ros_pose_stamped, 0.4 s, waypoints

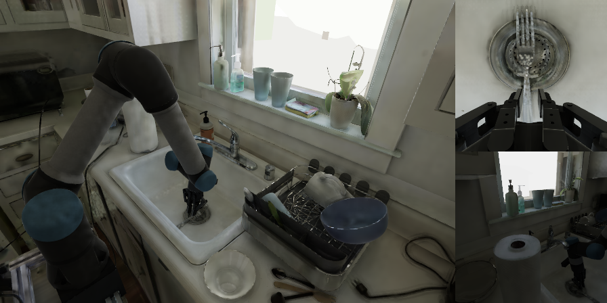R 437 81 -143, -33 -4 -94, 10 -99 1, 21. Camera 2 -587 665, 59 60 -54, 72 -69 1
pose: {position: {x: 0.4369, y: 0.0813, z: -0.1431}, orientation: {x: 0.984, y: 0.050, z: -0.169, w: 0.013}}
gripper: {position: 0.0210}

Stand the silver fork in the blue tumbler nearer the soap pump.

pose: {position: {x: 0.4366, y: 0.0872, z: -0.1560}, orientation: {x: 0.984, y: 0.051, z: -0.169, w: 0.012}}
gripper: {position: 0.0209}
